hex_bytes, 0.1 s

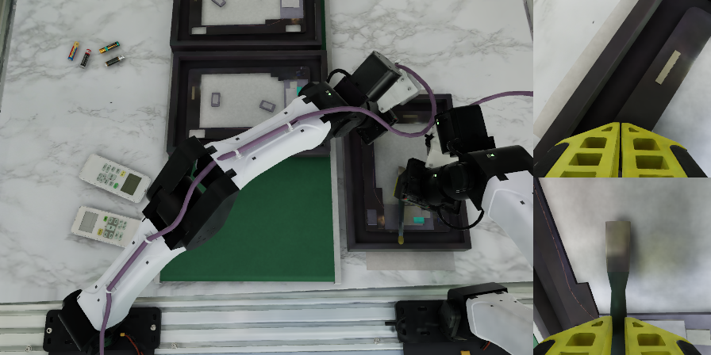R 225 802 221, -27 95 14, 92 30 -26, 8. L 198 822 388, 53 78 33, 53 1 -85, 0. Camera 856, -2 95 30, 100 3 0

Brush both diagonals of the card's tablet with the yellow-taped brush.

78A7DC80B800800800FFF800800800800800800FFF
